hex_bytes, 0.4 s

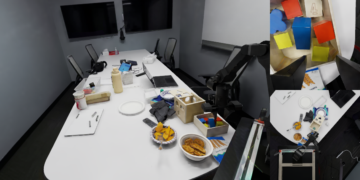R 428 508 649, 6 100 -3, 99 -6 -11, 42. Camera 602, -4 41 91, 100 10 0

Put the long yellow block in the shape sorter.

7EB7FA8967F17C988A803
